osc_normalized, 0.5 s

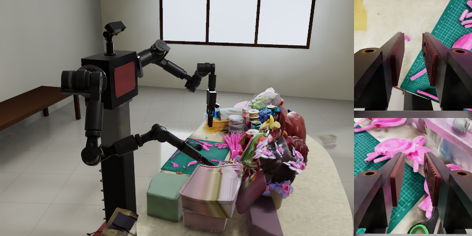R 566 -144 58, 63 45 -63, 65 -75 10, 22. L 434 320 100, 0 -4 -100, 46 -89 3, 21. Camera 939 -1677 888, -32 88 -34, 94 34 0

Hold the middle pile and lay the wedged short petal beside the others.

[0.000, 0.000, 0.000, 0.000, 0.000, 0.000, 0.44, 0.290, -0.949, -0.185, -0.255, 0.012, -0.287, 0.49]
